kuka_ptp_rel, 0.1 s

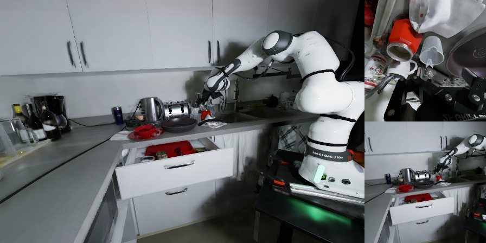R joints -45 32 29 -95 -12 157 -18, 763 -261 164, 55 -5 -83, -3 100 -8, 89. Camera 85 759 338, 64 -73 -24, -76 -65 -7

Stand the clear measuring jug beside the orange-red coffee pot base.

PTP_REL {A1 0.16, A2 -0.06, A3 -0.17, A4 0.02, A5 0.29, A6 -0.03, A7 -0.24}
GRIP(88.2)
